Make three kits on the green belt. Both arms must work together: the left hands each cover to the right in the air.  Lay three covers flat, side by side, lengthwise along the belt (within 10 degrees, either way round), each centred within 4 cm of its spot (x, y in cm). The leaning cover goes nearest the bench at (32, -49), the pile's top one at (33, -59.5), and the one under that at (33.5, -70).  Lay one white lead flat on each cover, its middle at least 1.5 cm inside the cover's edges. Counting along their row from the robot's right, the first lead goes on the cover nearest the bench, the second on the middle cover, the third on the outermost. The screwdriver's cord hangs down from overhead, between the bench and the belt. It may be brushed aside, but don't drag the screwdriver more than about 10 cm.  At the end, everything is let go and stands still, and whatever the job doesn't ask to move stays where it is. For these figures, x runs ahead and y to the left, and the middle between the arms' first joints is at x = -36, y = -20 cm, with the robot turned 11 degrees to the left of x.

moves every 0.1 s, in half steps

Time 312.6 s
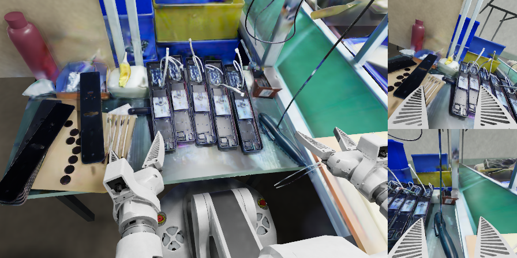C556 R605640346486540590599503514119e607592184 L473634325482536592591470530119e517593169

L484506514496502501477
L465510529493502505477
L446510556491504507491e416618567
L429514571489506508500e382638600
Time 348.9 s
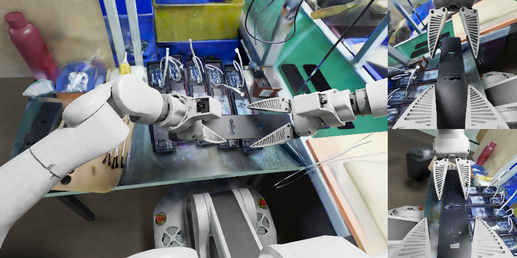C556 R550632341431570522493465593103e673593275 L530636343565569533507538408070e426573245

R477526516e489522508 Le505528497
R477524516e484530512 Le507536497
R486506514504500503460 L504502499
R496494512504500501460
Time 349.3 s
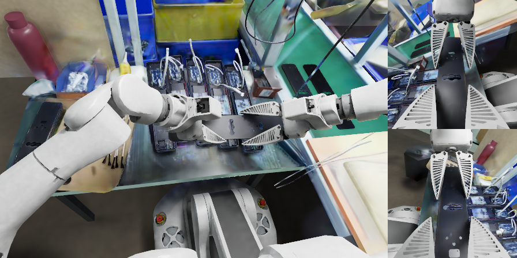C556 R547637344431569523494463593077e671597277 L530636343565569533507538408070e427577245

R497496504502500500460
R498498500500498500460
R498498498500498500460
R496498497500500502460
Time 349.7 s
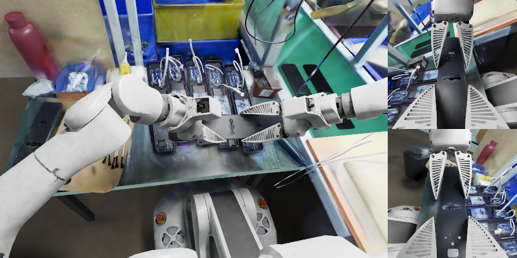C556 R547637344431569523494463593072e671597277 L530636343565569533507538408070e427577245

R496498497
hold
L500500500500500500531
L500500500500500500531
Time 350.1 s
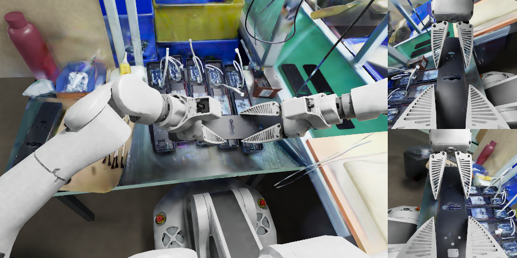C556 R546637344431568523494463593072e671597277 L530636343565569533507538408084e427578245

L500500500500500500527
L500500502500500500506
hold
hold
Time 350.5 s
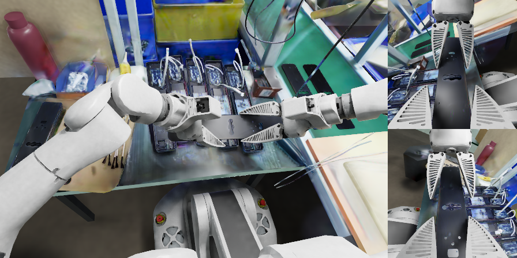C556 R546637344431568523494463593072e671598275 L530636343565569533507538408100e427577244

hold
R515498482499506504490 L495486493
R530494464498512510490 L490470486
R557508426492516513490 L479472480496496497500
R576506409489520516490 L467480480494492497500e503512460
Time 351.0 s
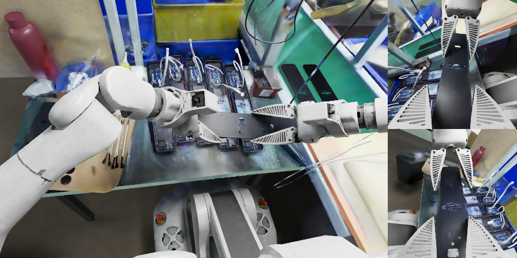C556 R555631339428562531505460591072e670601254 L526630342564568535509539408100e427576240

R595500404489524518490e452514239 L453494478490488496500e506522450
R604492408489526516490e426480238 L446496485491484494500
R606486420491526515490 L439504490489476494500
R608480435496526513490 L437510492489472494500
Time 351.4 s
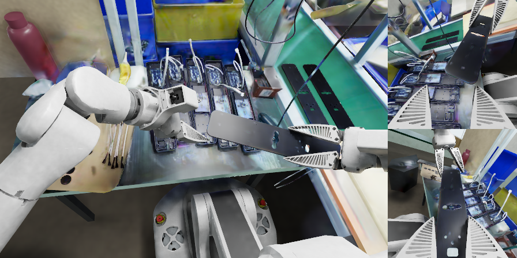C556 R575627324428555542524464590072e657598209 L513627341561568541523534409100e428580230

R614478450498526512490 L441514488489472494500
R619476457498526510490e410426392 L445514489489472494500e510506449
R623476468499526508490e434424422 L449514492491470494460e510500453
R623480470499526508490 L453518490491472494460
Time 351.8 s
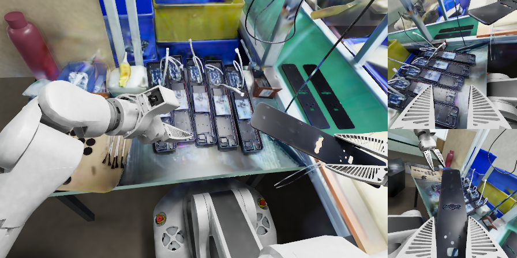C556 R596621317432551553540465585072e641586188 L502628340554569548540529413081e430582221

R623480480499526508490 L457518489489472492460
R625478490501526508490e485454477 L457514493491470492460
R625482502501526508490e508456487 L461514493493470495469
R627488507499526506490 L463514494493472495492
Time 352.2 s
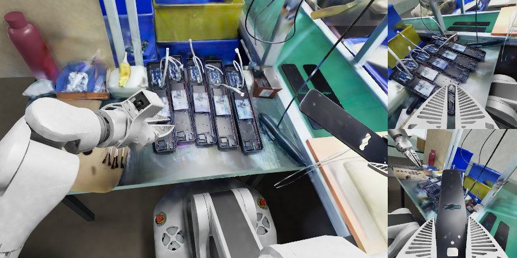C556 R625616316441546567559468574072e637578183 L492631339545570556561522424014e433586214

R622490522499526506490 L462514496493472495500
R618492534499526506490 L460516495493470495500
R613498551497526506490e547500522 L462516496495470493500
R609504563497526506490e556504529 L464514498495472493500
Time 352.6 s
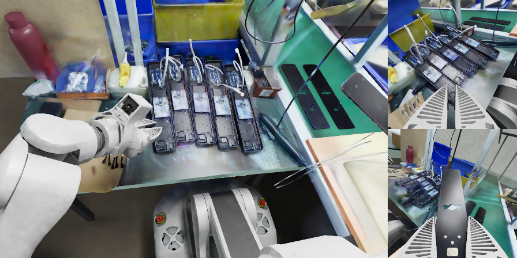C556 R647614322452544576571470563072e643578186 L484634339536571561574518435014e436591211

R597512575495524505490 L466518498495472493500e511520492
R589514586495524507490 L466518498495470495500e513522494
R575518598495522507490 L464522496495470495500
R566524604493522505490 L466522498497472493500
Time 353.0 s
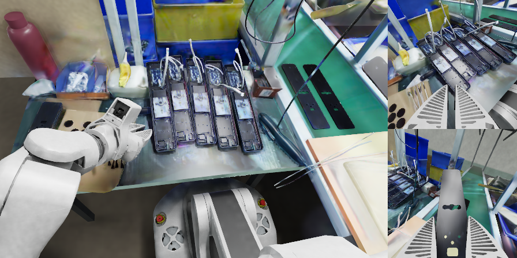C556 R668617342466545582584476548072e657580196 L476639339524572565588512454014e438595210

R551530610491520505490 L465524500497472493500
R540536612491520507490 L462532498495470495500e492476487
R529540616490518509490 L460536497495470495500e497488491
R523542617489516506490 L462536500495472495500
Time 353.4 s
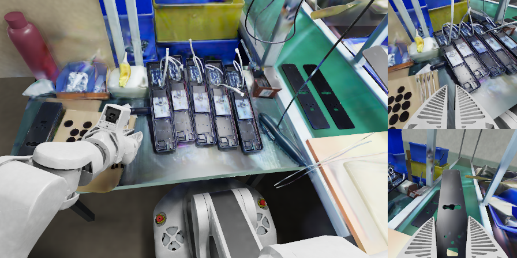C556 R678624364477549584592482536072e669583213 L468645339512573567596508474014e439594207

R515546618487516506490 L465542500495472493500
R509548619487516506490 L463542504497472493500e514522498
R505550618485514506490 L465550506497472493500e511512492
R503550618485514506490 L465556506497472491500
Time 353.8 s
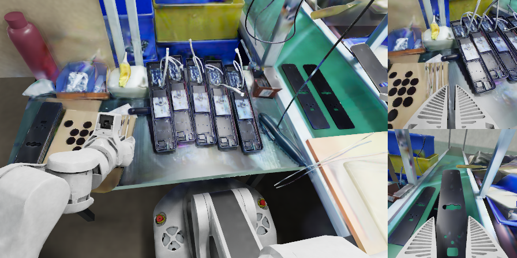C556 R682634385484556581596489527072e677586233 L461653340503574567600504491014e441598207

R503556614483514505490e516504636 L473556506499478494500
R502558612483512505490 L479554507501484496500e498486489
R505558606481512505490 L483550505501488496500e486470490
R508564597479512503490 L484548501498492498500
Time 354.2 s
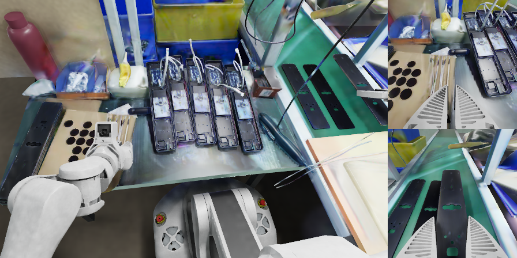C556 R682656405488570570599501516071e679584262 L456665341497574567600500505014e442598206

R510552573486508500490e490466610 L492542499
R513532557493504495490e485510577 L498534500
R498516548 L500518500
R495512544e480552533 L500506500e492486501
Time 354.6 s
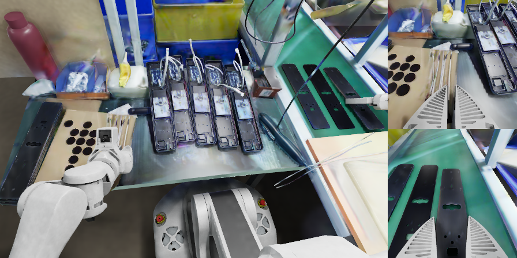C556 R684670410492576565599500513071e677582275 L455671342496574567600500506014e442597206

R497482542508500501490e483544519 Le492486501
R490492514 L504502499
L504502499
L504502499
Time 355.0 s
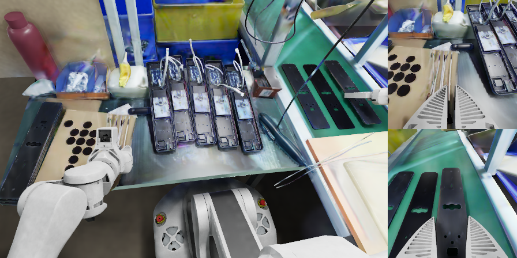C556 R683668414491574567599501513071e675587277 L455671342496574567600500506014e441596206

hold
hold
hold
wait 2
R502502498 L499500504
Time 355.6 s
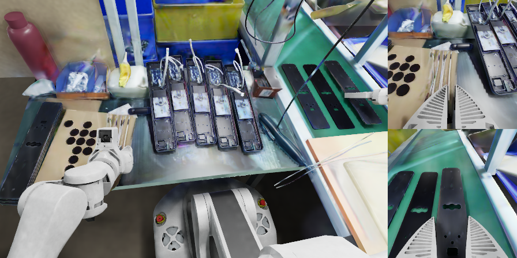C556 R683668413491574566599501513071e675587277 L455671341496574567600500506014e441596206

R502502500 L499502508
R500502500 L496500512
Re488530500 L494500513
R500502500e486538500 L496500513
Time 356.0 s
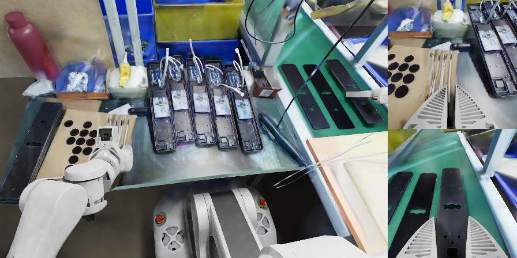C556 R684668413491574566599500513071e675589277 L455672343496575566600500506014e440596208

R491514492 L496498513
R500498502 L496498513
R505494505 L496498512
R506498503e486530502 L494498513502502502500
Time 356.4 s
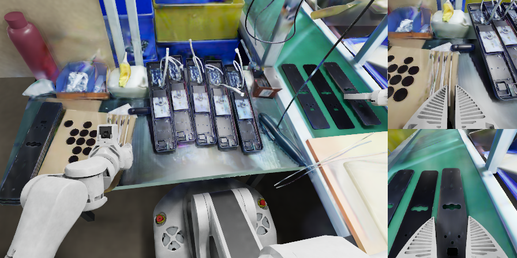C556 R683669413491574566599500514071e674591277 L455673345497575566600500505014e440597210

R506498503e483536503 L496500513
R498504498 L494500513
R502504498 L492498513
R508500499 L491498515
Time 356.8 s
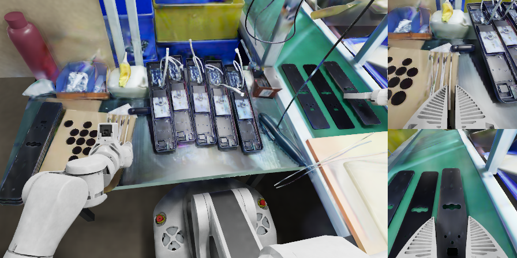C556 R682669413490574566599501514071e672594277 L454673346497575566600500505014e439596211

R507502497 L491498515
R504504499e488524502 L492500511
R502510498e485526504 L495502505
R494512501 L497504504
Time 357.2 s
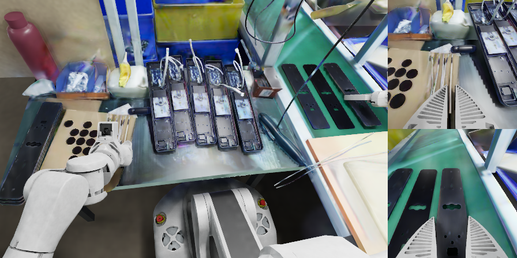C556 R683670413491574566599501513071e670598277 L454674348497574567600500505014e439597213

R498508502 L496504501
R500512500 L496504501
R500512502 L496506501
R499508504 L498506502
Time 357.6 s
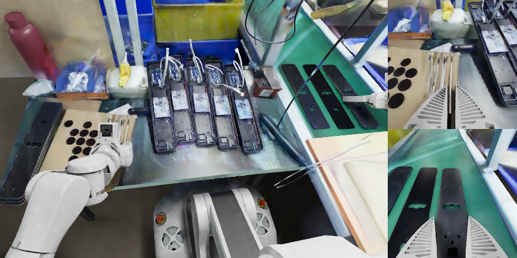C556 R683672412491575566599501513071e670599277 L454675348497574567600500505014e439597213

R501500504 L496504501
L496504501
L496504501
Re491512503 L498504502
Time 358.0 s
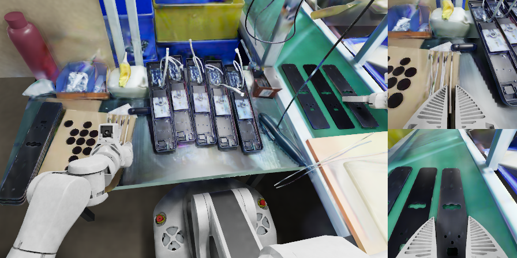C556 R683673413491574566599500513071e670599278 L454676348497574567600500505014e439597213

Re491512503 L498504502
R496502499 L498506500
L500500500
hold
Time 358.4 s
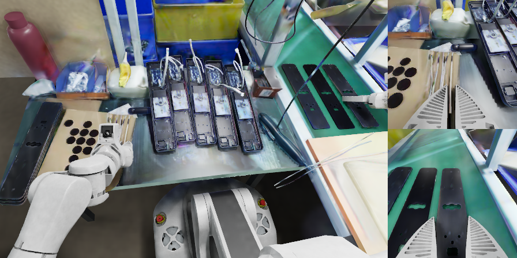C556 R683673413490574566599501513071e669600278 L454676349496574567600500505014e439597213

hold
hold
hold
hold
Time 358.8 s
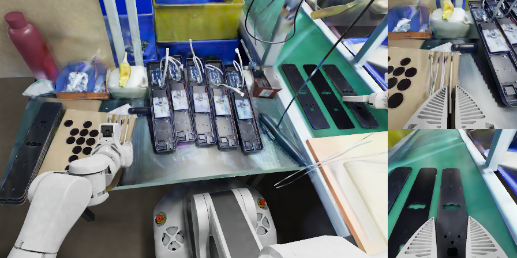C556 R683673413491574566599501513071e669600278 L454676349496574567600501505014e439597213

R500500500500500500518 L500502500500500498485
R500500500500500500518 L500502500500500498485
R500500500500500500517
hold
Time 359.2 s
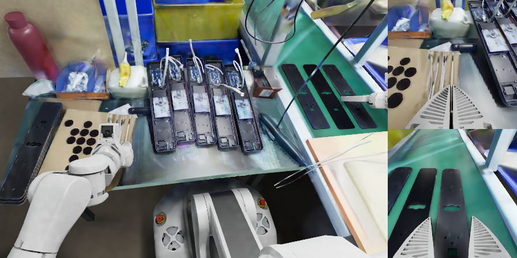C556 R683672413491574566599501513087e669600278 L454676349497574567600500505003e439597213

hold
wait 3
R500478500 L498484500
R500456500 L498466500
R490438484504496499500 L504450501502504502497
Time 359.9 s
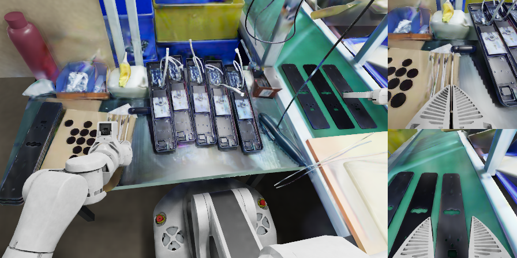C556 R683667414490574567599501513087e670599278 L454674348497574567600500505003e439597212

R483432469509492497500 L508440499502508502497
R471436441507488495500 L515436494502514502497
R464432425509486495500 L520434491501518504497
R455442414509484497500e505514408 L531438487501526504497e475434492
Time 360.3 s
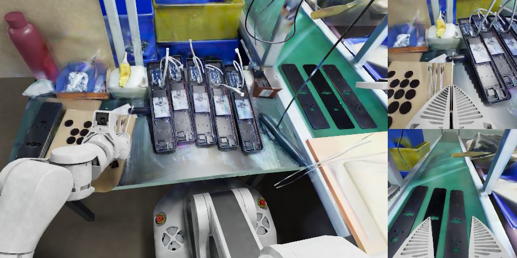C556 R678643406486565575597495522087e674596263 L457658347503573568600501494003e436591211

R454446409509484497500e497518408 L535440487501530506497e473424490
R450442411511486498460 L539456486501532508497
R446442412510484500460 L539464486503534509497
R440448409512482500473 L538470488503532507497
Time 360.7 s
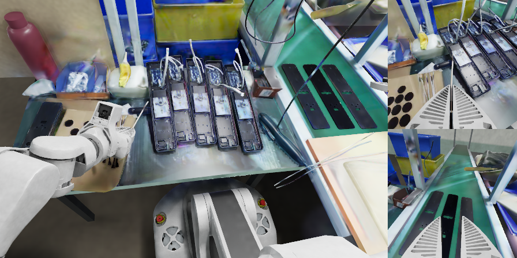C556 R667627389478558579594491532043e673599245 L464649345516572567596506471003e433579209

R438450411514482500500 L540474490503532507497
R427454411514482500500 L540476492505532507497e492456499
R423458412516482501500 L542478493505532507497
R417466413516482503500 L546482491505532507497
